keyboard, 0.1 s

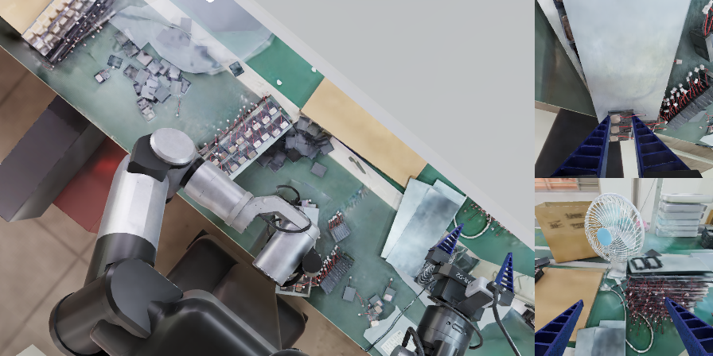R 415 988 -116, 51 25 82, 85 -2 -52, 103. L 59 1188 -187, 8 97 -21, 99 -11 -11, 28. Camera 1228, 0 100 1, 100 0 0

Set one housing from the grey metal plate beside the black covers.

L> r5 w1 x11
